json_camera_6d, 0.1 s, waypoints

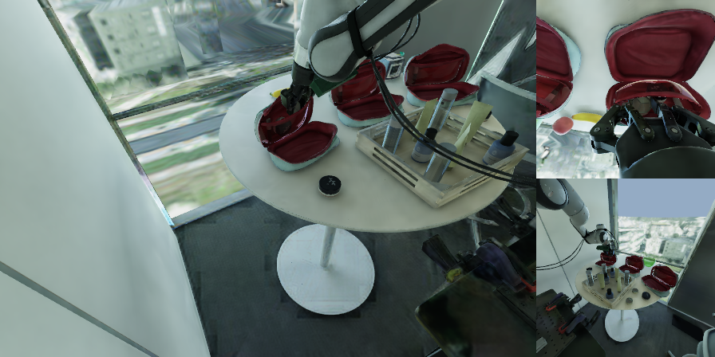R 84 -213 781, -10 50 86, -77 51 -39, 45. Camera 500, -8 -71 -70
{"arm": {"position": [0.084, -0.213, 0.781], "rotation": [0.632, 0.700, -0.333, -0.768, 0.507, -0.391], "gripper": 0.045}}

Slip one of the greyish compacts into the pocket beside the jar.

{"arm": {"position": [0.077, -0.211, 0.792], "rotation": [0.636, 0.700, -0.326, -0.760, 0.496, -0.419], "gripper": 0.005}}
